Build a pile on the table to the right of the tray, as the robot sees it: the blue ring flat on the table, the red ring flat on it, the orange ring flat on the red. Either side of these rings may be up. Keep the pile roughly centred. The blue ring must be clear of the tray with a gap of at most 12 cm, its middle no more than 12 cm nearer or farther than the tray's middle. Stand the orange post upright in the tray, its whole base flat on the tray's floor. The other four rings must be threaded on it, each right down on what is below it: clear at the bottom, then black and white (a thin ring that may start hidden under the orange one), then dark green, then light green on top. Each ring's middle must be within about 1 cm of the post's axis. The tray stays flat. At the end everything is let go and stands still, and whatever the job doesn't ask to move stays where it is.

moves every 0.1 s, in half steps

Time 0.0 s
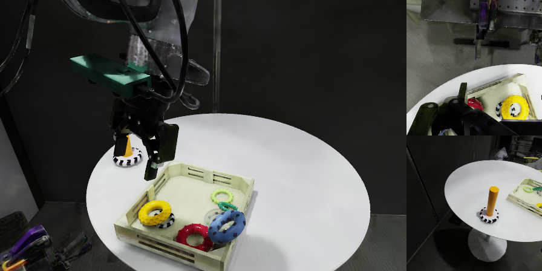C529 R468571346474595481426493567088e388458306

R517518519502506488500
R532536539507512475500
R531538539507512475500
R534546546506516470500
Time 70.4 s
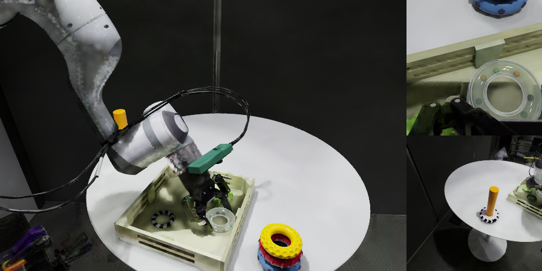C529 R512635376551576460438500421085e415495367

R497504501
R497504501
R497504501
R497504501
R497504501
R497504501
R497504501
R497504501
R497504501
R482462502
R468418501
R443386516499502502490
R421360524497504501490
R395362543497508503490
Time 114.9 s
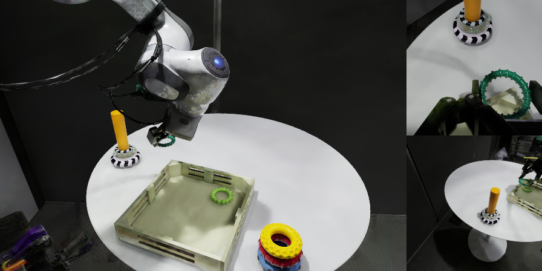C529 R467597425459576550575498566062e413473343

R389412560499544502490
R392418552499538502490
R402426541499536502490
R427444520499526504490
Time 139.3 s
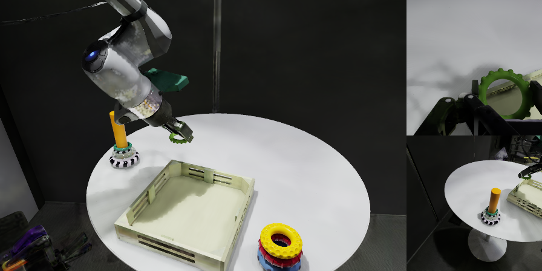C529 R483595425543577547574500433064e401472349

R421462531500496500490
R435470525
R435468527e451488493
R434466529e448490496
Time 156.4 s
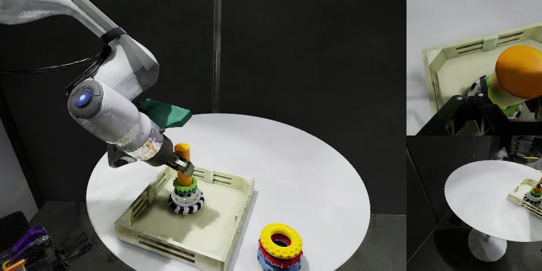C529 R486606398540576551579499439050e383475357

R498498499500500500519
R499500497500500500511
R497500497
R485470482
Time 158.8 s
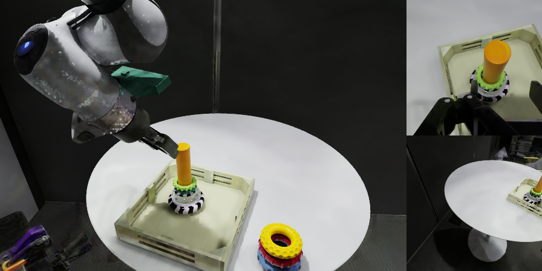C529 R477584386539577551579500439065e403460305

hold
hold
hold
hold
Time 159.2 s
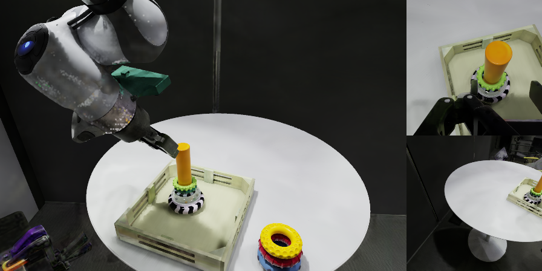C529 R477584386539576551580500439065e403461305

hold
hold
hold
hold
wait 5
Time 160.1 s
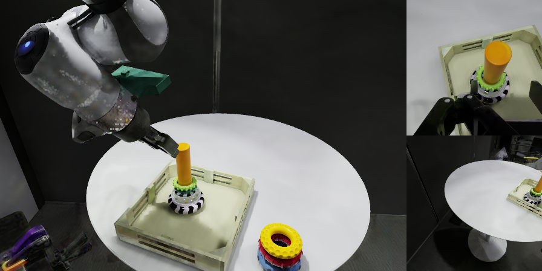C529 R477584386539576551580500440065e403461305

hold
hold
hold
hold
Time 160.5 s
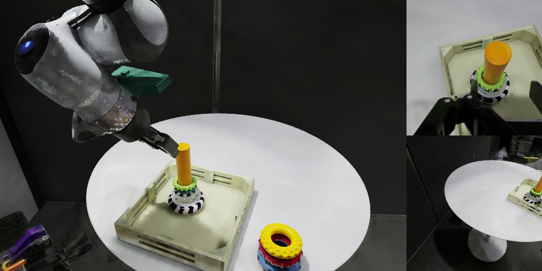C529 R477584386539576551580500440065e403461305

done
